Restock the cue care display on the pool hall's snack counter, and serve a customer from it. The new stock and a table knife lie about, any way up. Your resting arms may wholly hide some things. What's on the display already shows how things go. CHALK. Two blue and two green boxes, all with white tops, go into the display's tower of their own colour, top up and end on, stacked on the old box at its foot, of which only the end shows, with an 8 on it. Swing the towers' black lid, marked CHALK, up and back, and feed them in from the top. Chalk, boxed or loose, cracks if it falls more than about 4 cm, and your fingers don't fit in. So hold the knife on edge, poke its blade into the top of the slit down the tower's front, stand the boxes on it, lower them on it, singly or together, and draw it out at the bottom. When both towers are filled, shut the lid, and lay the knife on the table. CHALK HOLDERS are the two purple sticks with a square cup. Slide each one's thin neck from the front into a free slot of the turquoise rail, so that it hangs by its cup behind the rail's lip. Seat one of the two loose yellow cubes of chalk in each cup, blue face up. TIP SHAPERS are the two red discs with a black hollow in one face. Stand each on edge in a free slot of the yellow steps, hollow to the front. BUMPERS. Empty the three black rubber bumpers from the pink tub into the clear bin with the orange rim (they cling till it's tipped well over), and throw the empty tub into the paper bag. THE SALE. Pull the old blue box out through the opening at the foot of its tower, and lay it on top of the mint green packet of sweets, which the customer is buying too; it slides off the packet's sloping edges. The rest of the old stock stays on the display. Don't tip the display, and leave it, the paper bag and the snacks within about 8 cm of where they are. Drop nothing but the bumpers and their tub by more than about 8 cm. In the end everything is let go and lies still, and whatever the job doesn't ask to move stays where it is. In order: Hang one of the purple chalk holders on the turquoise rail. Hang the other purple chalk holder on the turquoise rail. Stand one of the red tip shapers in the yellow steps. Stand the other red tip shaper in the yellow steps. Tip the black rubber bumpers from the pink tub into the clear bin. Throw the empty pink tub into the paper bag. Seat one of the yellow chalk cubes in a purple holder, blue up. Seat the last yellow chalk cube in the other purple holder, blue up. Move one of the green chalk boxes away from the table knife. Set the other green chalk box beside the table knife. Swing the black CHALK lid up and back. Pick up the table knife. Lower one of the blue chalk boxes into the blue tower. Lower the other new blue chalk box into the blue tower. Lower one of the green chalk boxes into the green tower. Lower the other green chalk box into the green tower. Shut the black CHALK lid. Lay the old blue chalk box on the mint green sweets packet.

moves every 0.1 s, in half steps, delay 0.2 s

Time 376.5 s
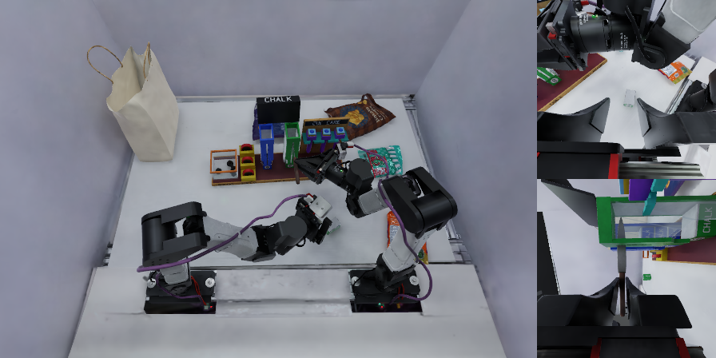C561 R524699380424501565500600498012 L545712336576524560563493423052

L526532499510522496500
L515538502507518502500
L508532503505514503500
L507524505503510503500
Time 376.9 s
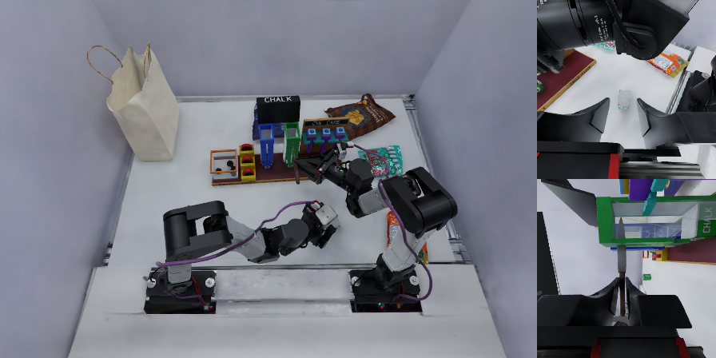C561 R524699380424501565500600498012 L549718336581522554556497417052

L504524507503508503500
L502526506501508504500
L502524506501508504500
L504524507501506504500
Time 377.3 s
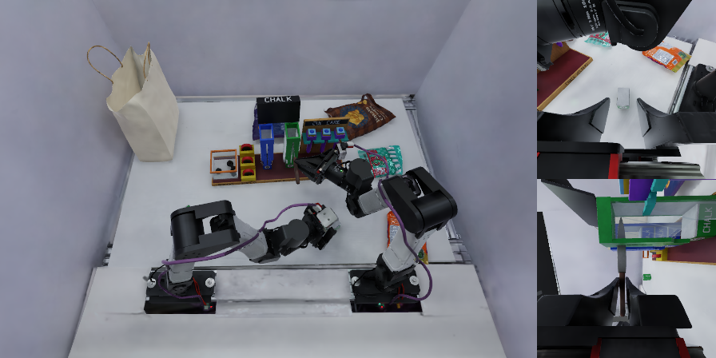C561 R524699380424501565500600498012 L549721336582524552554499416052

L505520506500506503500
L505516506
L507506507
L507502507
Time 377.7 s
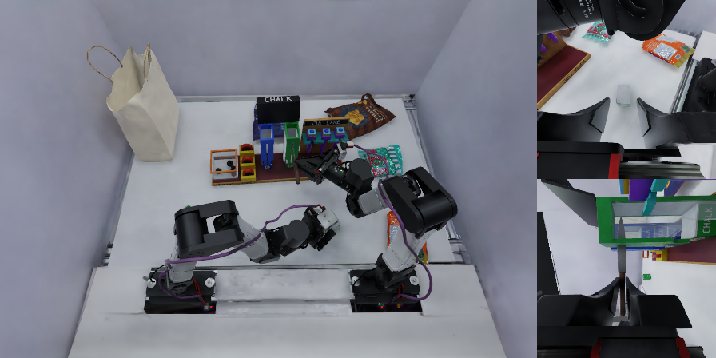C561 R524699380424501565500600498012 L549724336582526551553500415052

L507500507
L507500507
L505502506
L503500503
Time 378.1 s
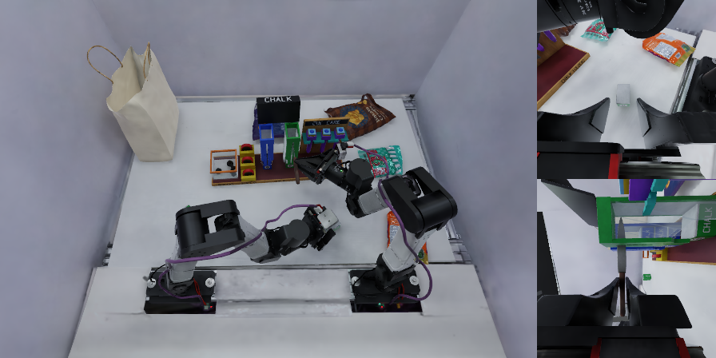C561 R524699380424501565500600498012 L549725336582526551553499415052

hold
hold
hold
hold
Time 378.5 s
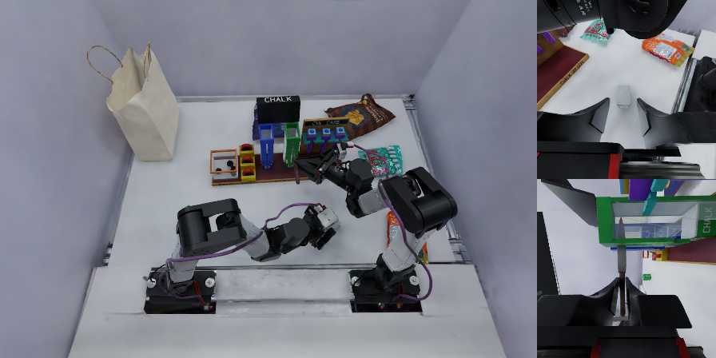C561 R524699380424501565500600498012 L550725336583525549551499414052

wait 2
L508512506
L516522512501498499500
L519528515
L518528514
L514516509
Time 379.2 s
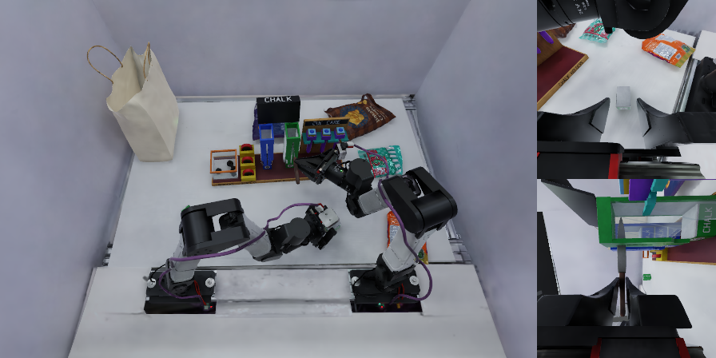C561 R524699380424501565500600498012 L552728338583525550552500414052

L515506508
L514506506
L511510506
L511514506
